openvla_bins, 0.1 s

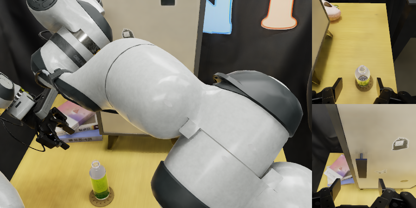R -196 -167 929, 5 11 99, 100 4 -6, 72. L -288 117 1021, 64 60 48, -5 66 -75, 65. Camera 1080, 0 -76 -65

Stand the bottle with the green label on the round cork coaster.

128 127 128 128 128 128 206 128 128 128 128 128 128 185
